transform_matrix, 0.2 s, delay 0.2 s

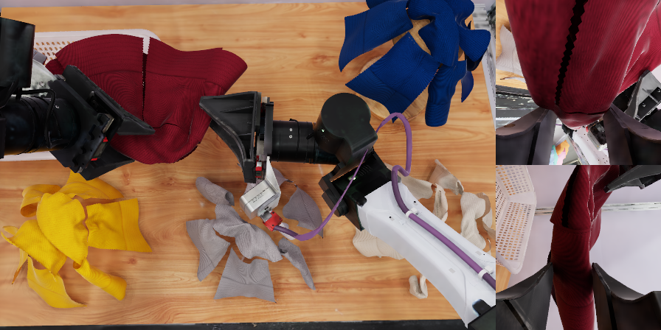R 383 53 286, 8 100 0, 6 0 100, 40. L 334 150 318, 36 -37 -85, 61 -60 52, 45. Camera 149 1 823, 28 0 -96, -2 -100 0
right matrix: -0.995 0.056 0.077 0.383 0.077 -0.002 0.997 0.053 0.056 0.998 -0.002 0.286; gripper: 0.040
left matrix: 0.703 0.611 0.362 0.334 0.711 -0.597 -0.372 0.150 -0.011 0.519 -0.855 0.318; gripper: 0.045

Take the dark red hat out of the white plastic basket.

right matrix: -0.996 0.053 0.077 0.383 0.077 -0.002 0.997 0.053 0.053 0.999 -0.003 0.286; gripper: 0.000
left gripper: 0.006
